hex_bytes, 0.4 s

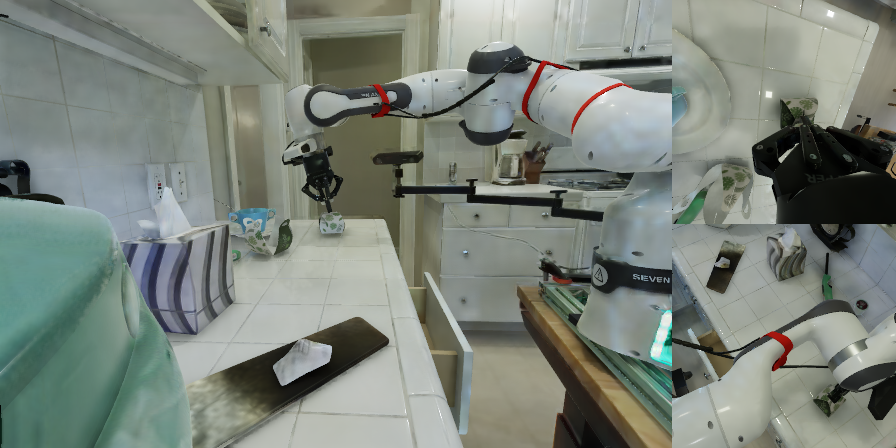R -25 161 965, 24 97 1, 97 -24 7, 2. Camera 450, -1 21 98, 100 2 0

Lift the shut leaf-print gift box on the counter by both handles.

7FA83771A7F9803804FFF
